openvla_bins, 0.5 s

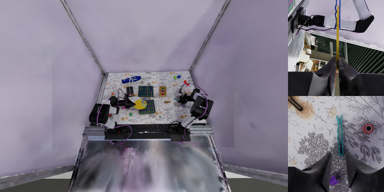R 388 50 1033, -54 -1 84, 65 -64 40, 24. L -88 77 862, 99 -10 4, -5 -75 -66, 3. Camera 958, -2 -50 -86

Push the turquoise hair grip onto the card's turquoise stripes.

129 131 135 130 129 128 73 128 128 128 128 128 128 0
